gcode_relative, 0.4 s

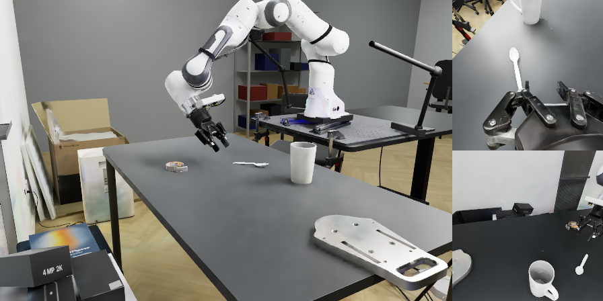R 586 71 78, -32 60 -73, 92 40 -8, 59. Camera 1274 1206 417, -51 -82 -26, -85 53 0

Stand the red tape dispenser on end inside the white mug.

G91 G1 X52.2 Y-10.2 Z5.8 A-13.1 B-4.4 C-7.4 S58.3
